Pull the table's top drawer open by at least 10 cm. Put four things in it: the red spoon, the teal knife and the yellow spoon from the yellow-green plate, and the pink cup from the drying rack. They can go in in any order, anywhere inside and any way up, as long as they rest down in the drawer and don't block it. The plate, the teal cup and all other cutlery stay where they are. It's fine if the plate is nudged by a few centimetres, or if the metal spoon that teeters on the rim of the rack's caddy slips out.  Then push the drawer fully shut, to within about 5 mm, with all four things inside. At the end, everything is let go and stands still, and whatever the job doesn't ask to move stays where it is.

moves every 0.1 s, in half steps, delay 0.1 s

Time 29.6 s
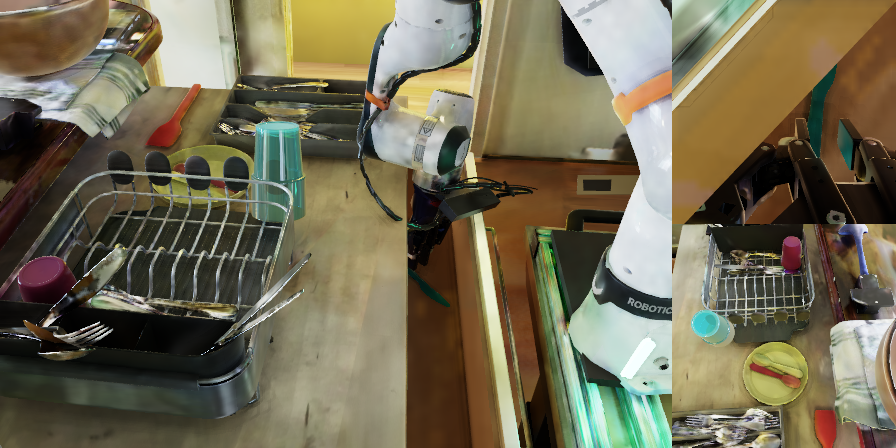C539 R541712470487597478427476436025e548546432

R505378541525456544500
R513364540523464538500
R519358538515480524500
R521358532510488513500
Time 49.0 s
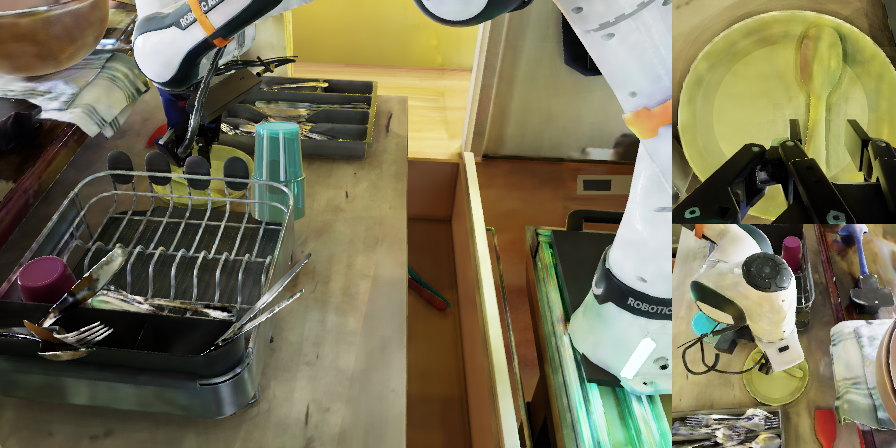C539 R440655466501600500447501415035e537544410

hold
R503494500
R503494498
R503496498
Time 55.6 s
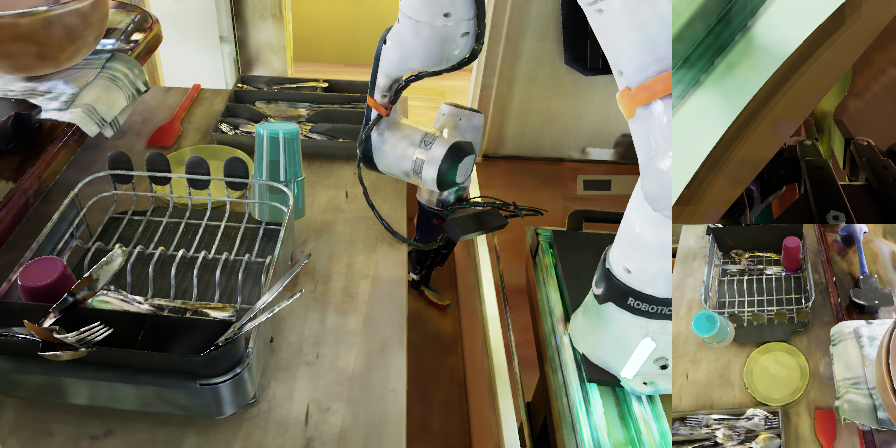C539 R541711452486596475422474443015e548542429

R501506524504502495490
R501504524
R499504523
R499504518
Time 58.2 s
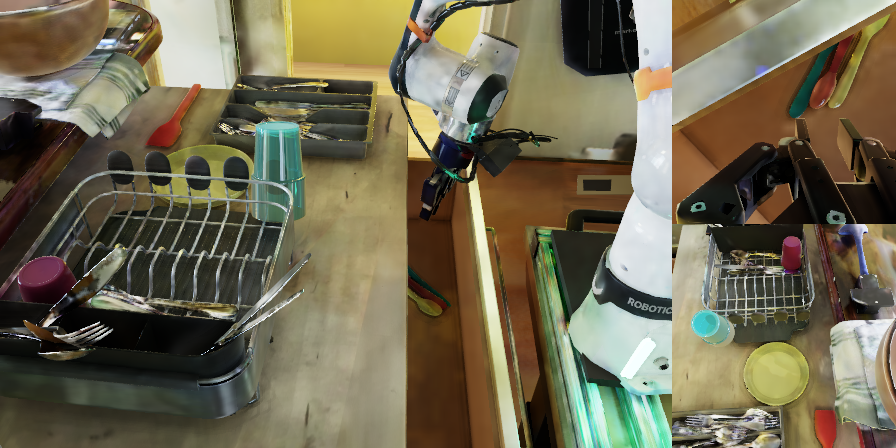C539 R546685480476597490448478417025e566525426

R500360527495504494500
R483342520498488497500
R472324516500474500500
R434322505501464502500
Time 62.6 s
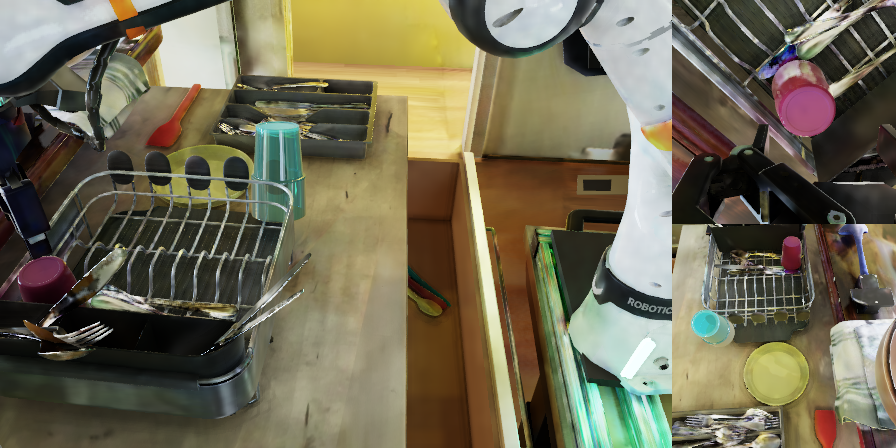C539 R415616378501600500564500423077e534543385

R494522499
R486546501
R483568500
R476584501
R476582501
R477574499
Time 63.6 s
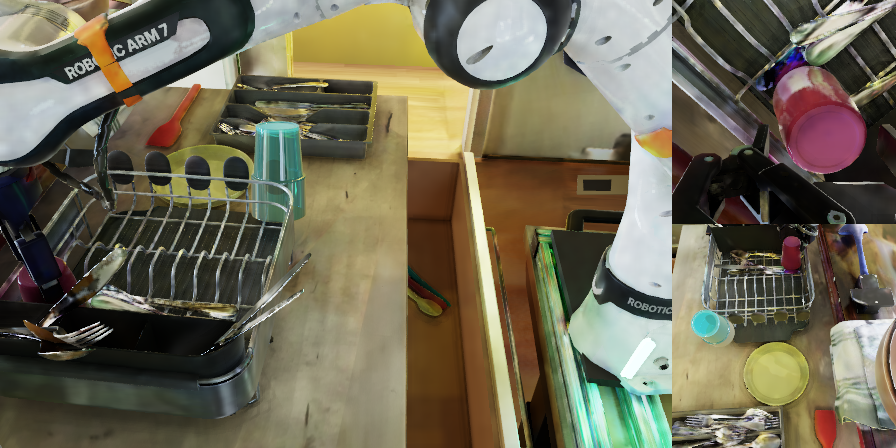C539 R413634378503600500564498423076e530550385

R498508501499500506460
R500506500499500506460
R503504500501500504460
R503504500501500504460
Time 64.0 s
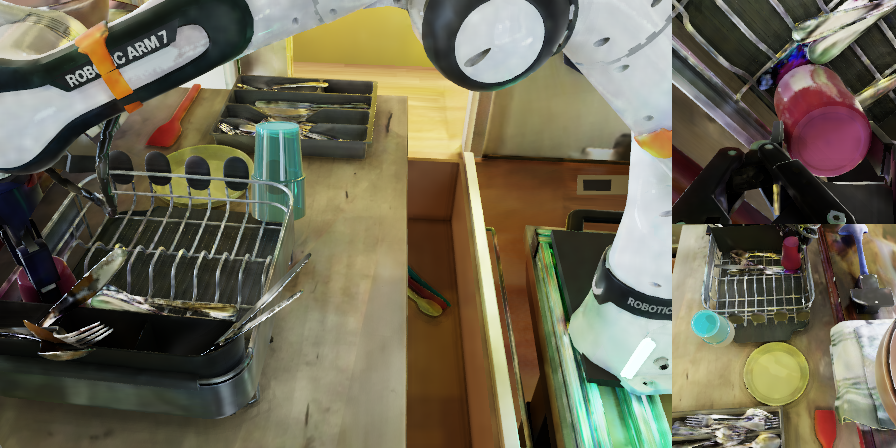C539 R412635378502600500564498423057e530550385

R503484500501500504460
R506466501
R510420503
R511384504
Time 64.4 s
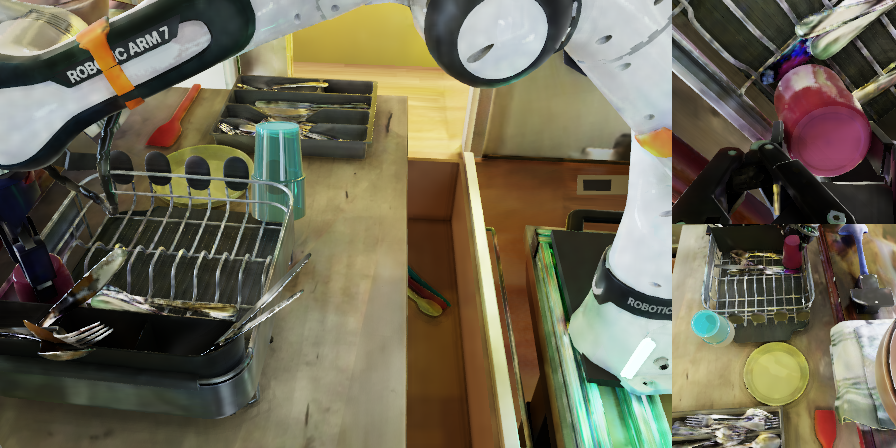C539 R411633378500600500564500423057e531549385

R525364534500504497490
R534358562500508497490
R550398617500516497490
R565438658501520494490
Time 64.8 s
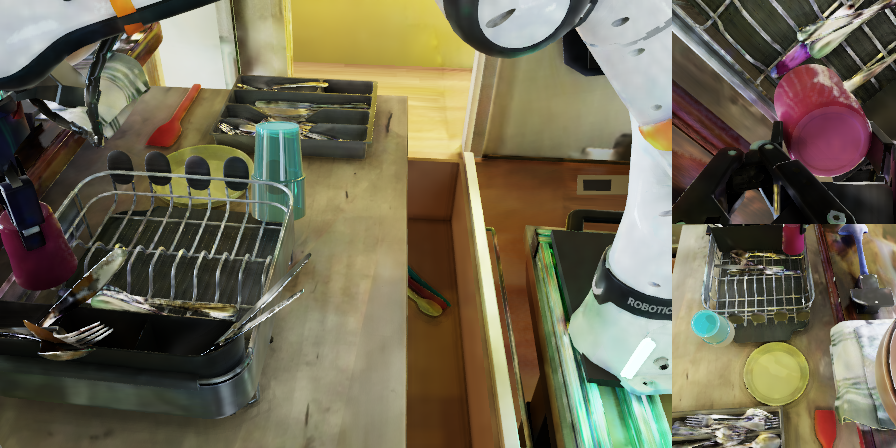C539 R413614383498600500562501422057e535542387

R580476685500524493490
R592498691500526493490
R594504687498528494490
R591502679498528497490
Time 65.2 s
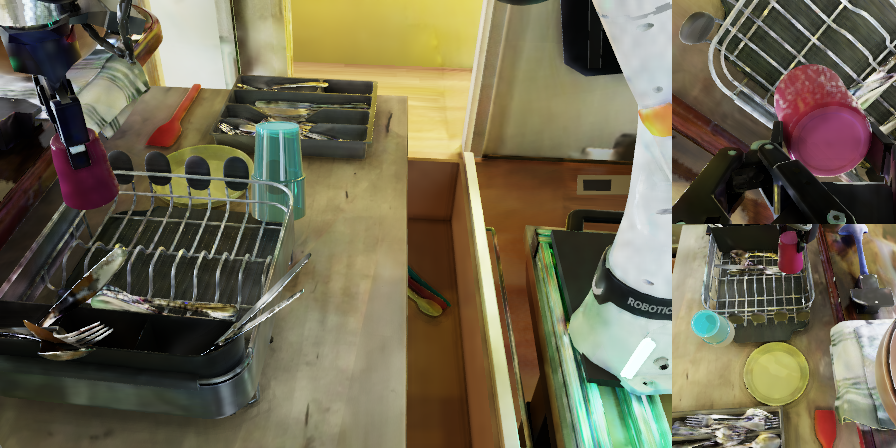C539 R421607412500600501552501415057e541535396

R590500675497528500490
R589498673498528501490
R598502666498528501490
R606504660498530501490
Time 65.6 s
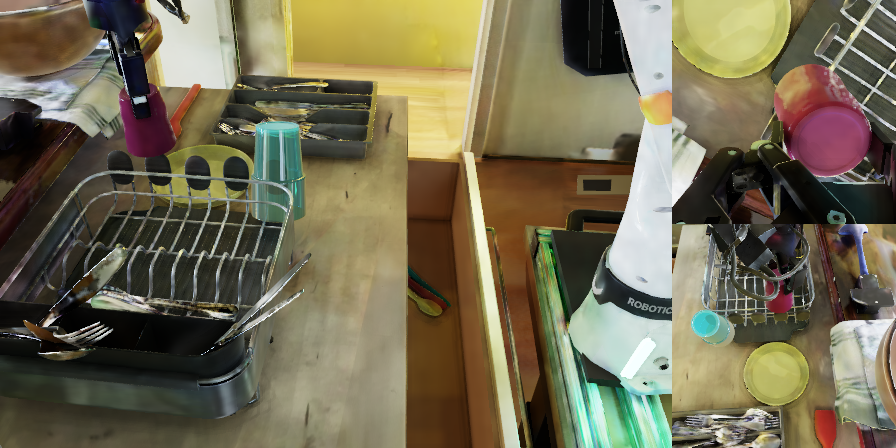C539 R434607442501600501539500408057e547530404

R624508647497530502490
R636510636497530502490
R656514616497530502490
R670516601498530504490
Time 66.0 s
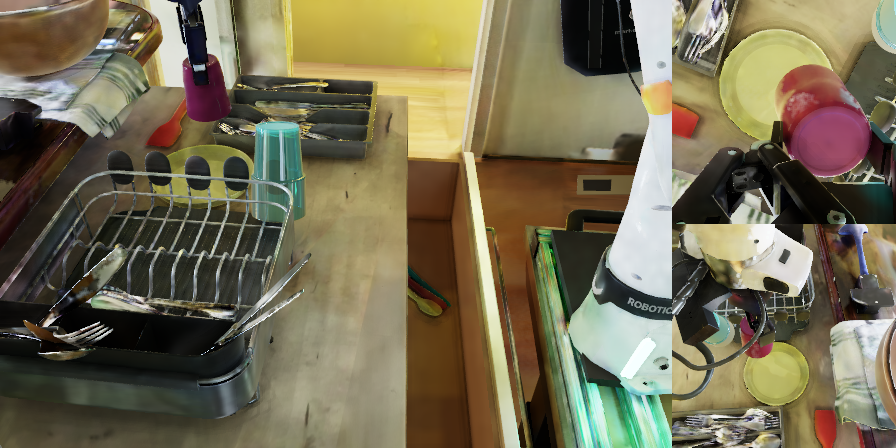C539 R451608467502600501525500403057e555525409

R684520577498530504490
R695522557498530504490
R703524536498530504490
R707526521498528504490
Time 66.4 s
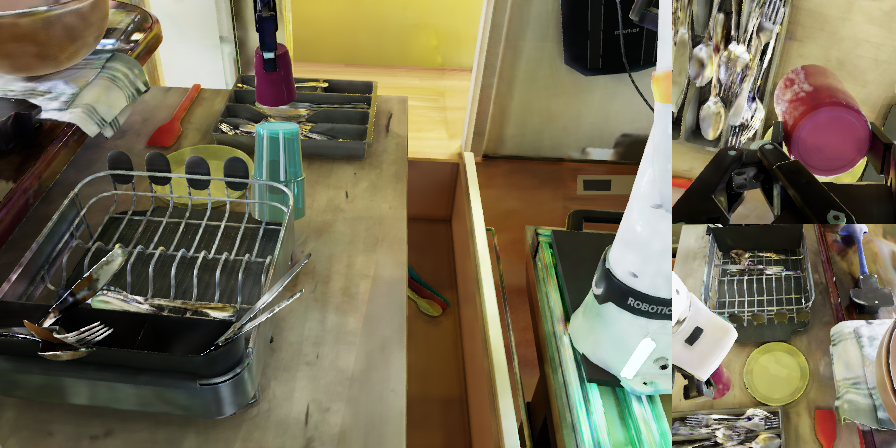C539 R477612484502600500509500400057e568518410

R710528511501526504490
R713528509502526503490
R714528506502524503490
R711526505502524503490
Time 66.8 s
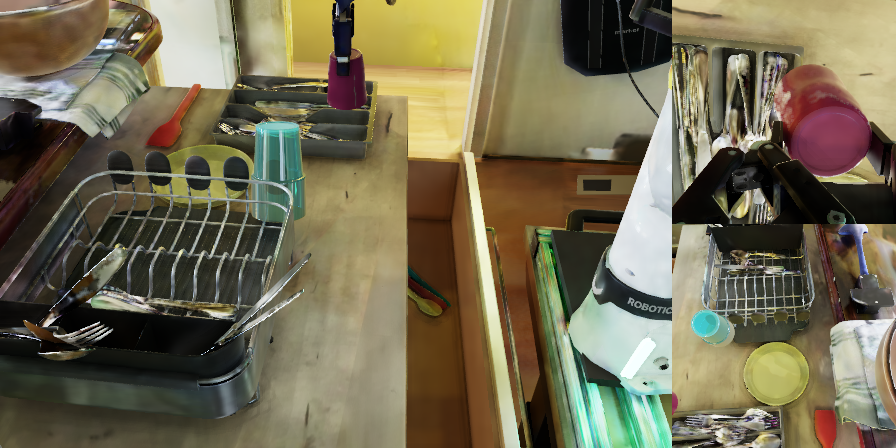C539 R508617489502600499495499400057e584511406

R702540507502524503490
R694554510504524505490
R654594505504522505490
R614628503502518503490
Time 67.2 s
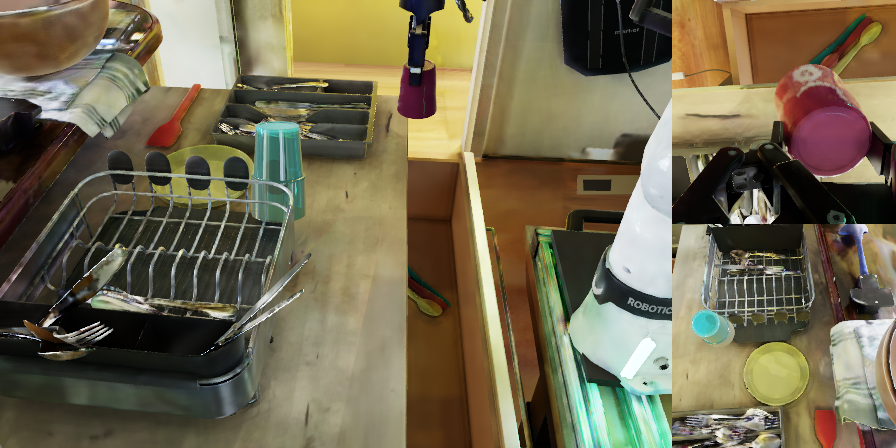C539 R539624492501600499482499402057e596509402

R559658496501512502490
R522676496501508502490
R501678504502506499490
R495676514
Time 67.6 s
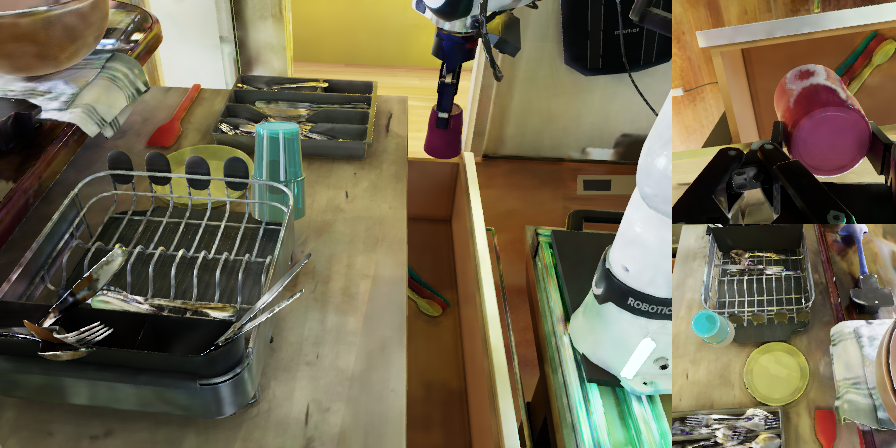C539 R550645490499600499476499403057e593510406

R490668520
R489662523
R490658527
R492658533
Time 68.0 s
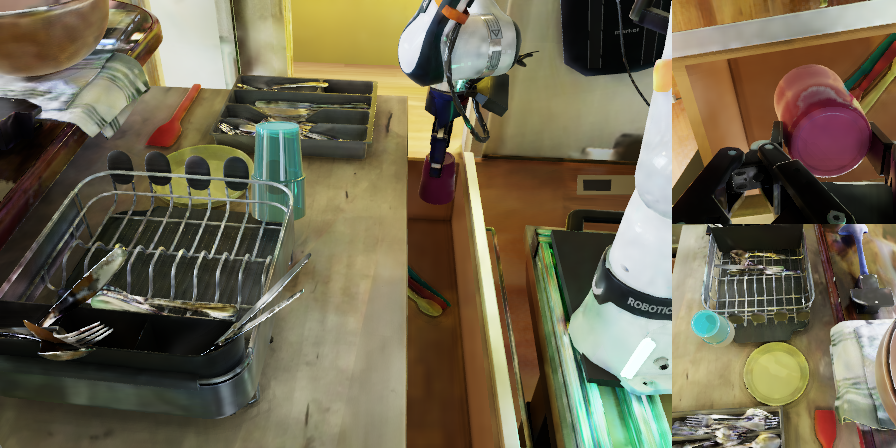C539 R549670488500600499475499403057e577518418

R489656536
R489656536
R489632533
R491608529
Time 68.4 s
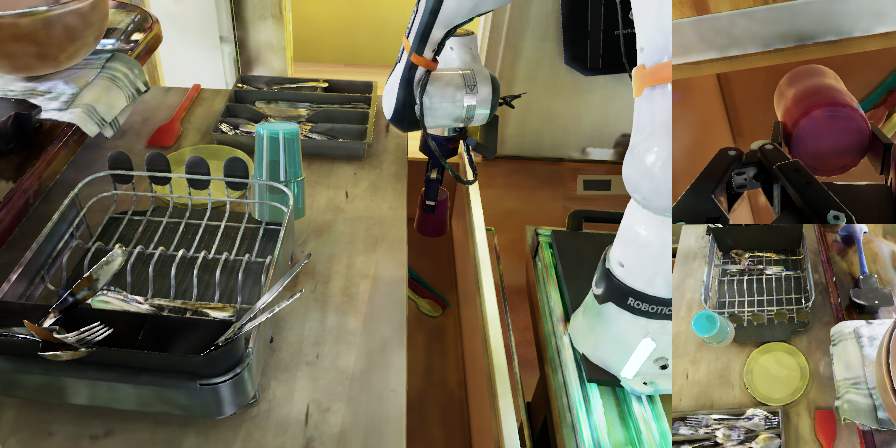C539 R549691489501600499475499403057e566530432

R495582524
R496562518
R496540518
R496524518
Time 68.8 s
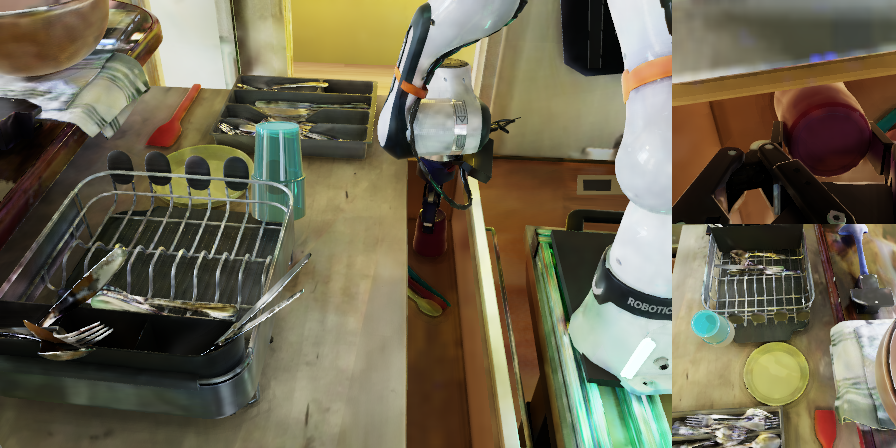C539 R549703489501600499475499403057e563539440

R494512519
R493506518
R493506518
R494506515
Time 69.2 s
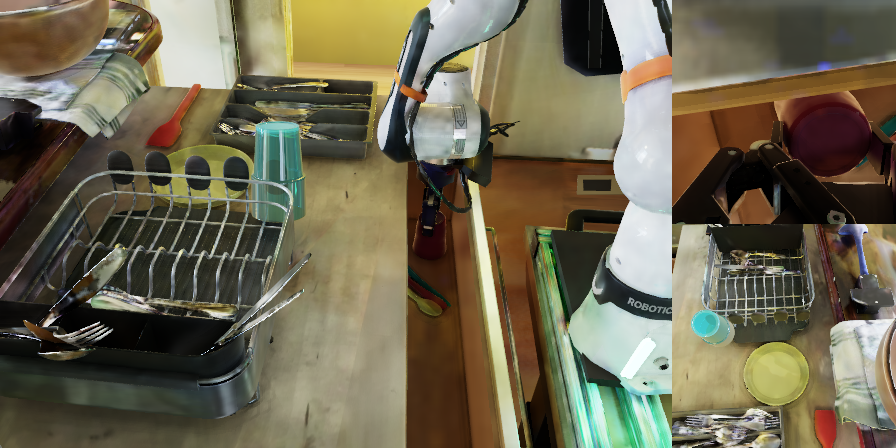C539 R549704490501600499475499403057e563540442

R495508514
R499508508
R501506504
R500506503
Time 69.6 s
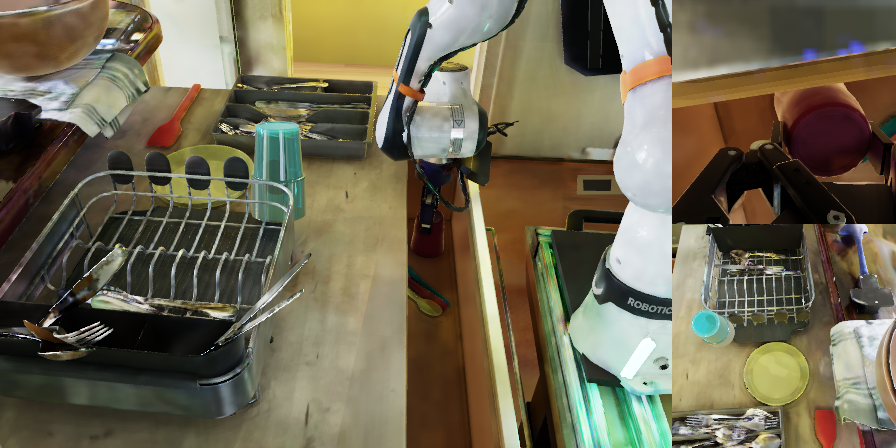C539 R548704491500600500474500403057e563541442

R500506503
R500506503
R500506503
R500506503
R500506503
R500506503
R501506502
R501506502
R501504502500500500519
R501504502500500500519
R503486500500500500519
